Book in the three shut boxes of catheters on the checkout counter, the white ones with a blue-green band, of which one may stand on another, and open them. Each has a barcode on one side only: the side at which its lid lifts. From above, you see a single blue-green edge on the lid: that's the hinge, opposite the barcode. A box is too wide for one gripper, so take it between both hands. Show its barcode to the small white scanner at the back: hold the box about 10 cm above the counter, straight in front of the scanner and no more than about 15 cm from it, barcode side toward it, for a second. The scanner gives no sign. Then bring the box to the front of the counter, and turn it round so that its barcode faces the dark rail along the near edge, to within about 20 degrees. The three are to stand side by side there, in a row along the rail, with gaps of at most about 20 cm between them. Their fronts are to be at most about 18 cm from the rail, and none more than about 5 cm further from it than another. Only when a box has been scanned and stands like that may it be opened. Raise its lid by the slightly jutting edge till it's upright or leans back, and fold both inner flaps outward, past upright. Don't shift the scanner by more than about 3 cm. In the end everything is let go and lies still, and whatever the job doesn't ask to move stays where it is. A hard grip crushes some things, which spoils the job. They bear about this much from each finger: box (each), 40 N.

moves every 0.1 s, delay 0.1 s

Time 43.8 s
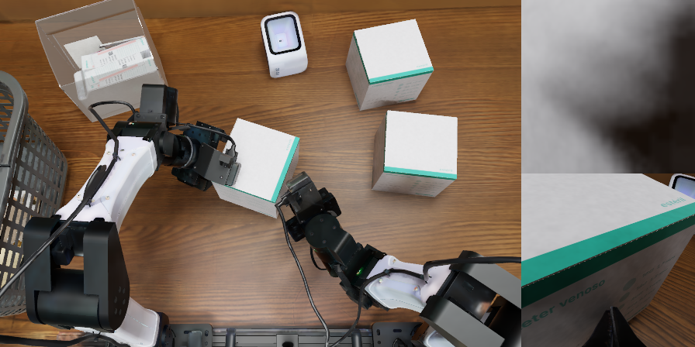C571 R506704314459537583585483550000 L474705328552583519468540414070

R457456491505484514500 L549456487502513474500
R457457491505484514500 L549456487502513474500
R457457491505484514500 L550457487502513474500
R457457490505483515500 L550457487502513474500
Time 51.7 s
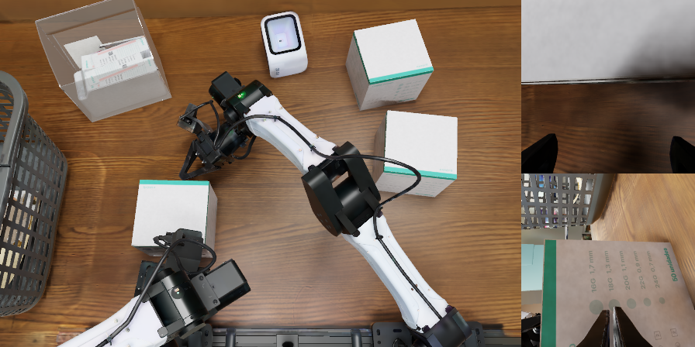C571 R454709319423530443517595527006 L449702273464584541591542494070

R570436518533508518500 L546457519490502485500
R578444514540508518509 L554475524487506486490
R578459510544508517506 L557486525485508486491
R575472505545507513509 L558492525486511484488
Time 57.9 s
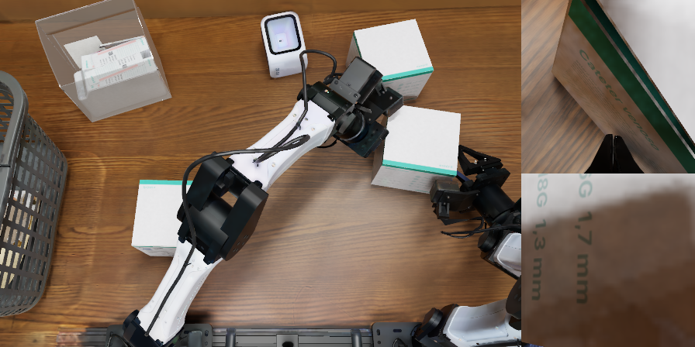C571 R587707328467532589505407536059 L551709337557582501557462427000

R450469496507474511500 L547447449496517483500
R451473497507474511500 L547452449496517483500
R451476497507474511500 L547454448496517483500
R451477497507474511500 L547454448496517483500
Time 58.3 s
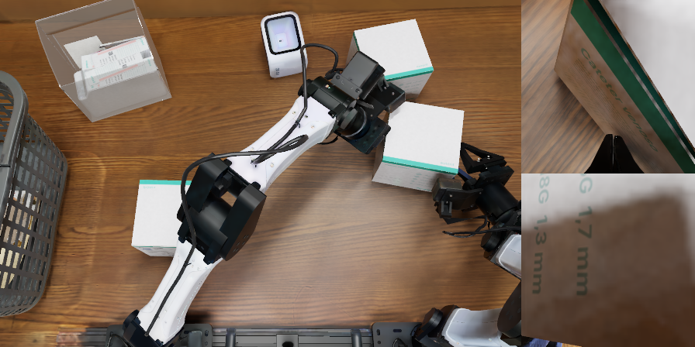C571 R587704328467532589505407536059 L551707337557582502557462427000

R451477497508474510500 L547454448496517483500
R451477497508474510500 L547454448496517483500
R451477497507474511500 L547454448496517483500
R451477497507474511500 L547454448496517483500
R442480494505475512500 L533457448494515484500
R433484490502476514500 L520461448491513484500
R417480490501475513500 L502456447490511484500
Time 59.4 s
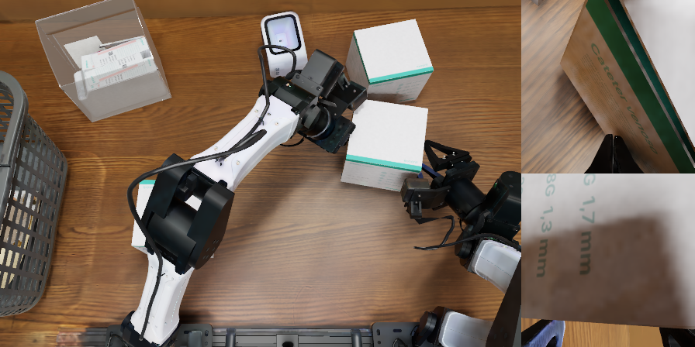C571 R567700328458532585503407536060 L531704336554584504566460436000

R408475491502478509500 L489452452491506479500
R406471496503477509500 L490453456491505478500
R404465501505475509500 L491453460490504478500
R404461508505471509500 L498444474494504476500
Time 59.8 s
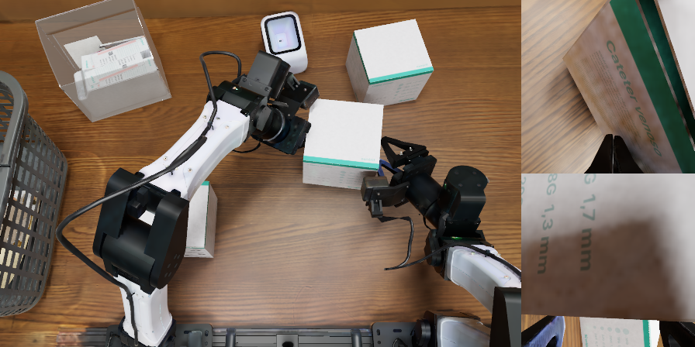C571 R547697329451532581500407536060 L511701335553584507574458447000

R404458513506468509500 L504435487497503475500
R417460521506466508500 L519443497499506477500
R428462525506464507500 L532451506499508480500
R440463531505464507500 L547454514502511481500
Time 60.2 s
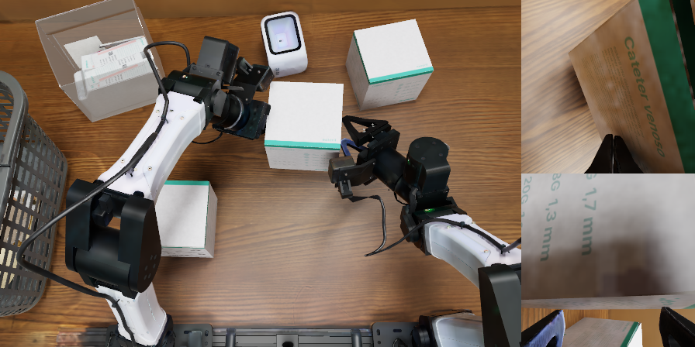C571 R531690339441529576497406533060 L494694342552584515581457460000

R445468530504464506500 L555461516502513481500
R448474519503467506500 L559465506501514481500
R448475509503469507500 L559465497500515481500
R449479494502472507500 L559468484498516481500
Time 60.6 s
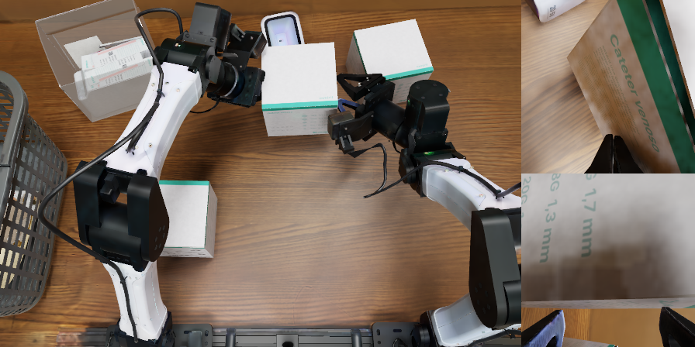C571 R529686357435529570493406533060 L493690356551583522583460461000

R449482485502474507500 L559470476498517481500
R450485479502475507500 L559473471497517481500
R450485479502476507500 L559473471498517481500
R450485479502476507500 L559474471498517481500
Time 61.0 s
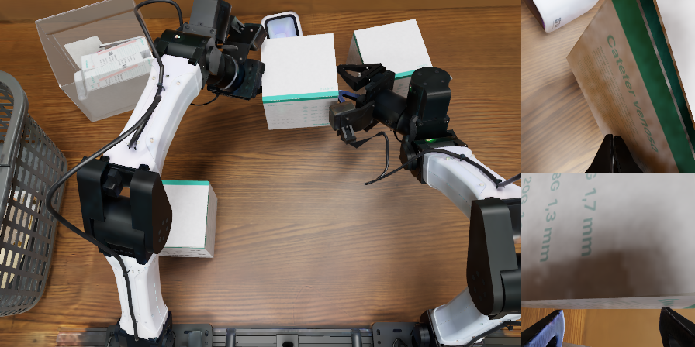C571 R529685359433529569493406533060 L493689359551583522583460462000

R450485479502476507500 L559474471498517481500
R450485479502476507500 L559474471498517481500
R450485479502476507500 L559474471498517481500
R450485479502476507500 L559474471498517481500
R450485479502476507500 L559474471498517481500
R450485479502476507500 L559474471498517481500
R450485479502476507500 L559473471498517481500
R450485479502476507500 L559474471498517481500
R450485479502476507500 L559474471498517481500
R450485479502476507500 L559474471498517481500
R450485479502476507500 L559474471498517481500
R454492474499486507500 L561479463494518478500
R459498470496497507500 L563485455489519476500
R463500461496509508500 L564488450486520474500
R466498455498516508500 L564490446483520472500
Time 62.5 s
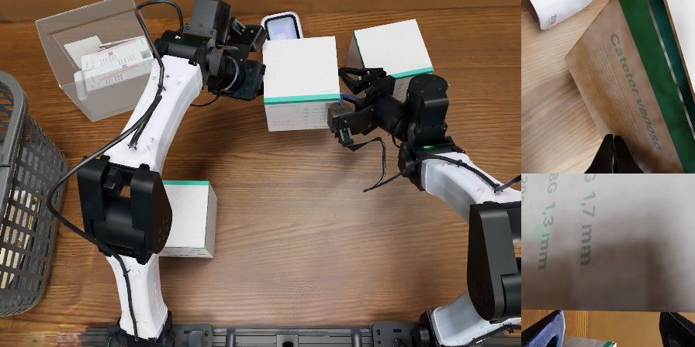C571 R530687357439530574496406535060 L493690357552583520582457462000

R466492456501516510500 L564488447483519472500
R467488459502516511500 L563487447482519472500
R467485464503515512500 L563486447482518472500
R468482467504515513500 L563485448482518472500
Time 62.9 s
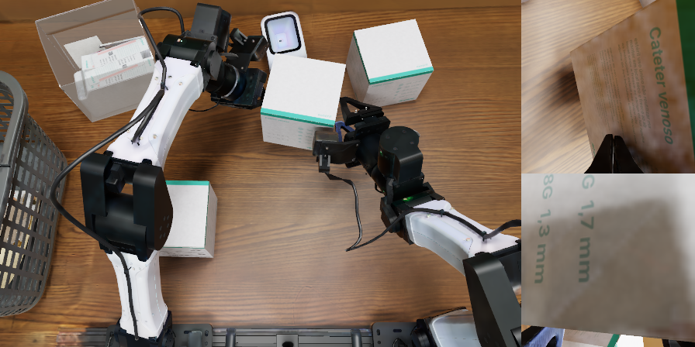C571 R531691345466531589507407536060 L495693354558581511578449464000

R468481470504515515500 L563480451482517472500
R467480471504516517500 L562477453483516472500
R464475475505517522500 L562477454482516472500
R460470479507518526500 L562478453480515473500
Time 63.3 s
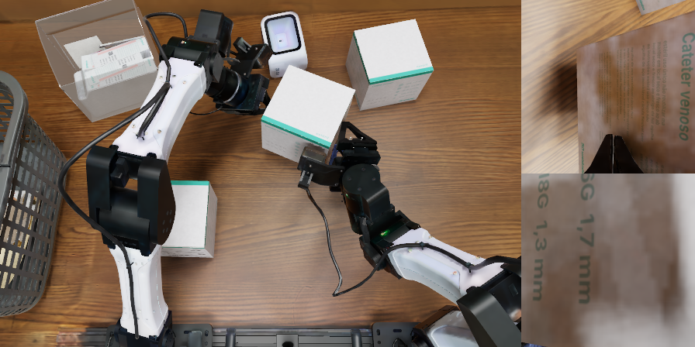C571 R531694334493532595517407533060 L498696351563578503574441467000

R459474478507520529500 L563481450478515475500
R459477478507523531500 L564484448476514476500
R459478484509522530500 L562484451477513479500
R460479488511522530500 L559483452477512481500
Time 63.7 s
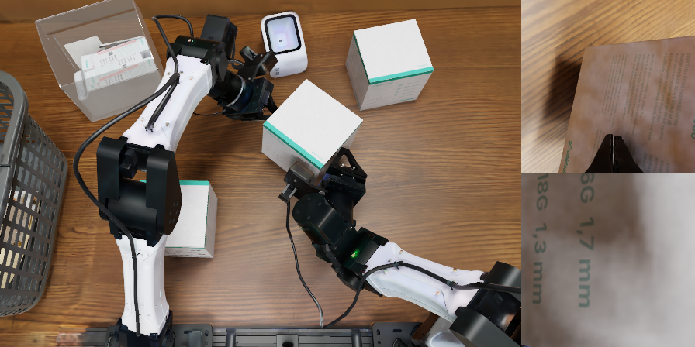C571 R530698322519533592527408528060 L501699347568573491569433474000

R462478493513519529500 L555483453478511482500
R463478496516518529500 L553483455479510483500
R464477499519517528500 L551483456480509484500
R465477501521516527500 L550484456480509485500
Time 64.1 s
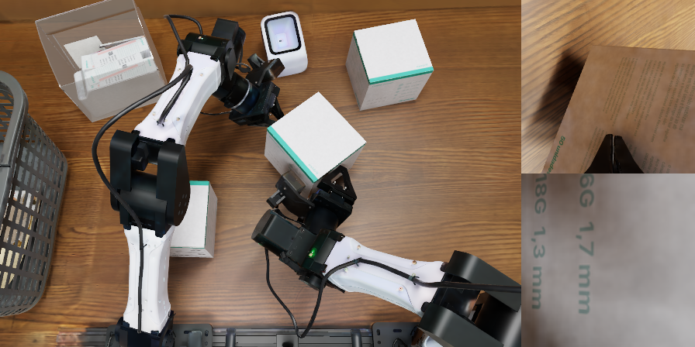C571 R528699315537534586531408523060 L504701344569570481567428480000

R464479502523514526500 L548485456479508487500
R464481503524513525500 L547487457478508488500
R463483504523510520500 L546491456477508489500
R462486505523508516500 L545494455476507491500
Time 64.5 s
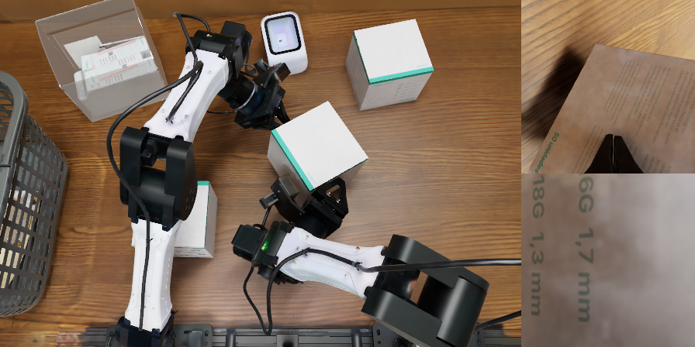C571 R527701310551534579535408517060 L507702342570567473566426486000

R463491508521503511500 L541506453475506491500
R463497513520498508500 L537516451475505492500
R467498517519493505500 L533518454477503491500
R470497520518490502500 L530518457479502490500
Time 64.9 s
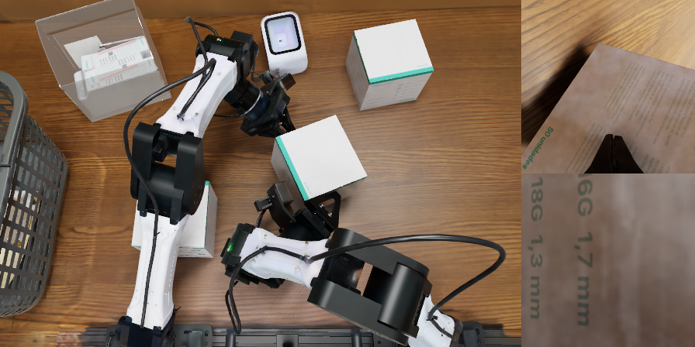C571 R526706305562534571536408513060 L510707339571562465564423494000

R471495522518488502500 L527515460482502490500
R472496524518487502500 L524514463483502491500
R472496524518487503500 L520515463484502493500
R473497523517488502500 L519519462485504496500
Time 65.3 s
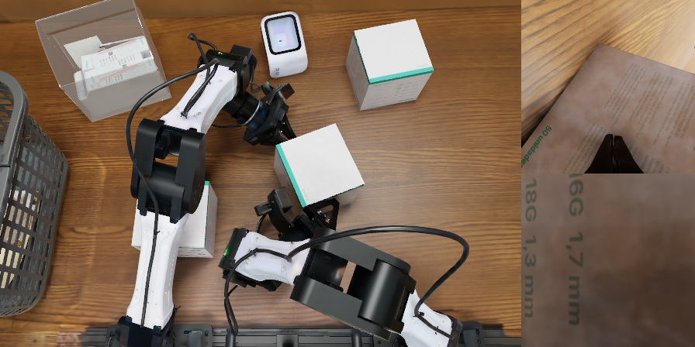C571 R526711304563535569536408514060 L510713338576556466559419498000

R475493522517488501500 L519516461484505498500
R475492522517488502500 L519515461485506501500
R475491522516488502500 L519515461486506501500
R476490522516488502500 L519515461486506501500
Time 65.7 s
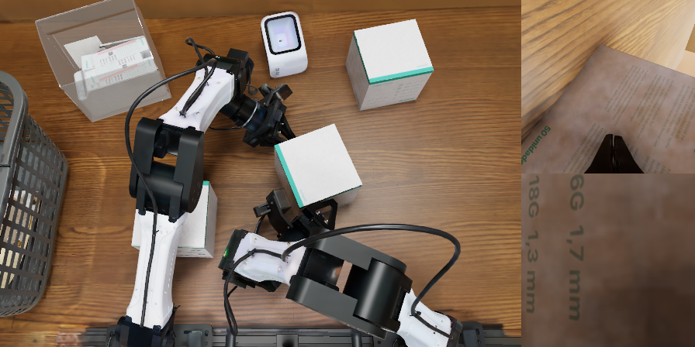C571 R525712304563534570536408513060 L510714338578552466556417500000

R476490522516488502500 L519515461486506501500
R476490522516488502500 L519515461486506502500
R476490522516488502500 L519515461486507502500
R476490522516488502500 L519515461486507502500
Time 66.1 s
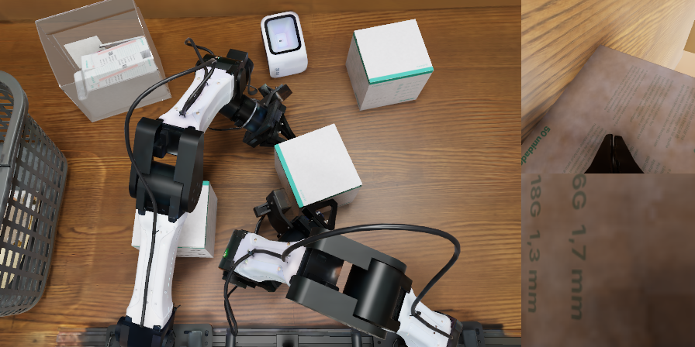C571 R525712304563534570536408513060 L510714338579552466555417500000

R482498516511491500500 L513515469489505503500
R488507510507493498500 L507515477492504503500
R493511503504496500500 L503511489496502504500
R498515496501499501500 L499507501500501504500
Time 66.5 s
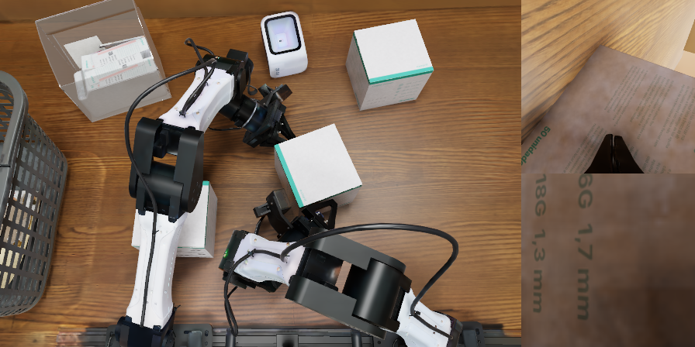C571 R525713304563535570536408513060 L510714338579552466555417500000

R502508486 L495506511497500505500
R506502477 L491503521495498506500
R500483479496498499500 L488497518498499508500
R494464486491497500500 L483492513501499509500
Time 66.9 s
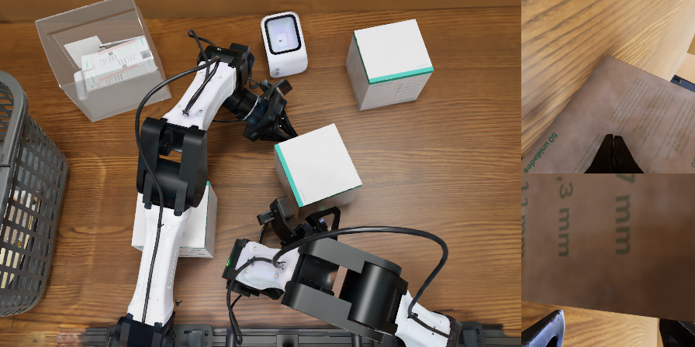C571 R527714300563534570535407515060 L510715342576554465559419503000

R500448494478502500500 L476486504509501515500
R508442497465505499500 L471484498516502519500
R511453501458506503500 L469480490521503522500
R513465503455505507500 L471471488526504522500
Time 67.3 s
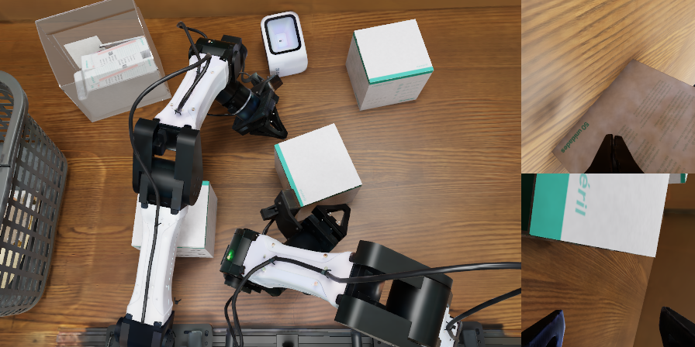C571 R530697297567548557535413533060 L503715344568566469569427497000

R510480504455501510505 L473474485528504522500
R506489506455498514505 L474484480527504523500
R504494508457493519500 L476493474526503524500
R502495511459490523500 L477496471527503524500
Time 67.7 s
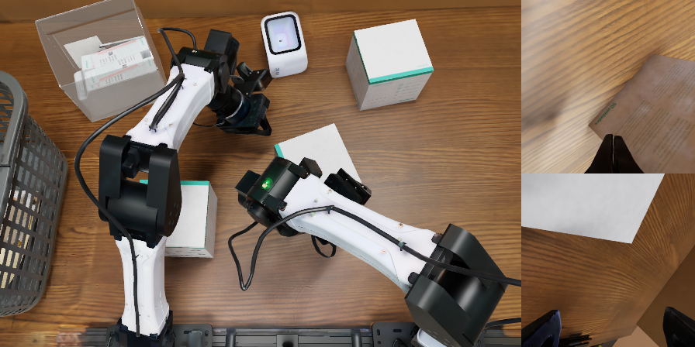C571 R537690300563574523549439562064 L495708343554584493580446474000

R499493514465485529500 L477495471528501523500
R497492517470482535500 L476494471529500523500
R496492519479477539500 L477494471529499521500
R494492522487474542500 L477496470529498520500
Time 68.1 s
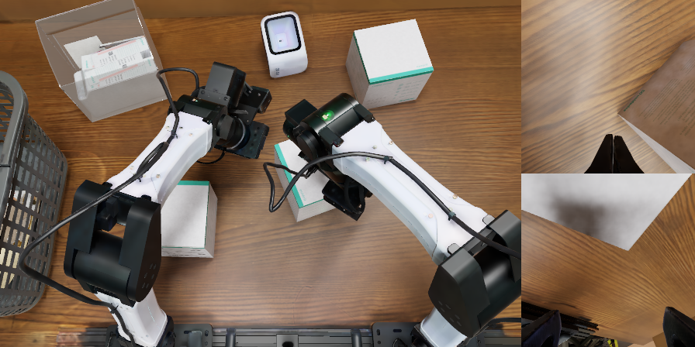C571 R542689305539592495557480580064 L491707335538590521587473459000

R493493519494470541500 L479497470529497518500
R493495517499468540500 L480497470529496516500
R492496516506465537505 L482498471528496514500
R491496516511465535505 L483498472526495512500
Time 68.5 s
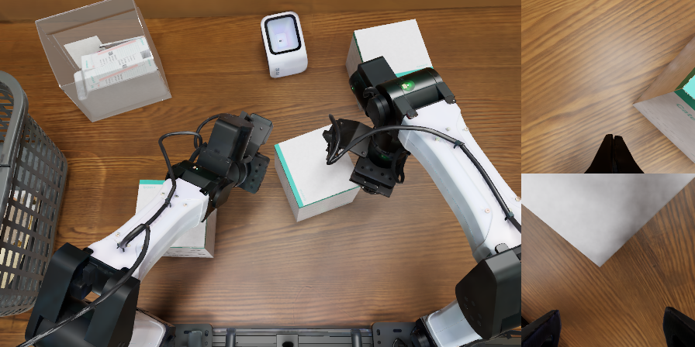C571 R544688313501600496542503591065 L488705327528581552589499454000

R490494516517464532500 L484500472524494510500
R489492516521464529500 L486500473524494508500
R488496515525464525500 L487505474522494506500
R487500514527464523500 L488509474519494506500
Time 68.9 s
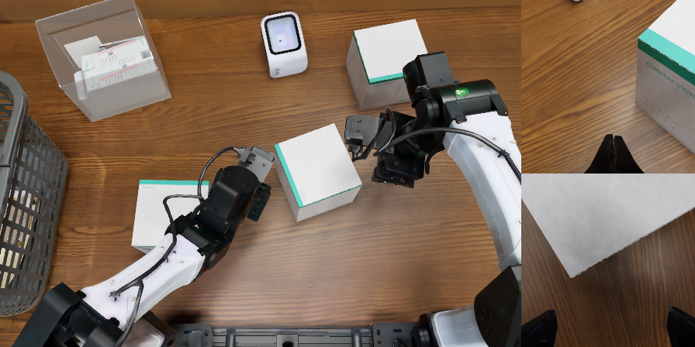C571 R545688319471595510513494599069 L488704320524563574589515458000

R486509511528465520500 L490515475516494505500
R485515510529466518500 L492517476516495504500
R485530507528468515500 L496523478514496502500
R485542507527470513500 L499527479512496502500
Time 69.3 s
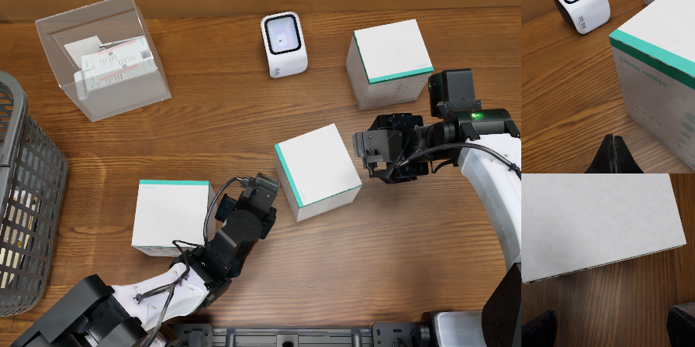C571 R543694325449582525487463592069 L491705314526542587591520463000

R487549502518479508500 L507522489508497500500
R488556498508487505500 L512517497506498499500
R485537494502495503500 L514507503504498499500
R480516493499499501500 L517501505503498501500
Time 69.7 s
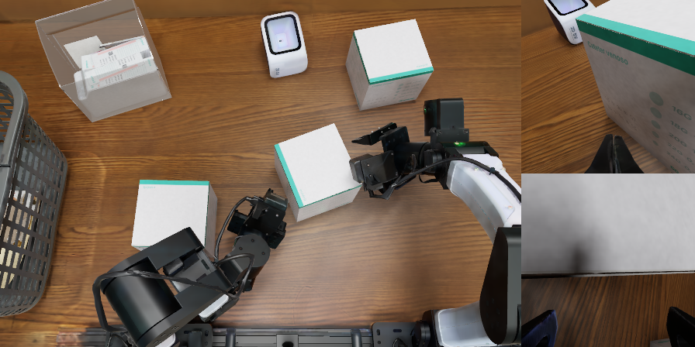C571 R541709328439572532473443578069 L497711312528531591592519465000

R477502494 L515497504
R477499495500499501500 L513499502501499502500
R477494492500496505500 L515499497500503501500
R472491487499492509500 L521496492499508498500
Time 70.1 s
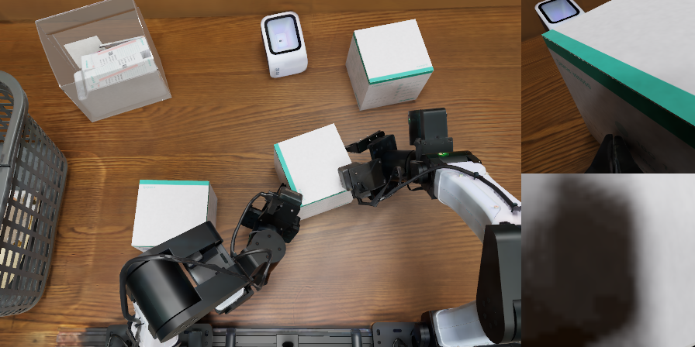C571 R536712326439573532473443577069 L502711315527529592592520466000

R462487479497487515500 L534490488500515494500
R452483471496482520500 L547484485500521491500
R451470477498482521500 L547472486502520489500
R450457483501482522500 L548459488504520487500
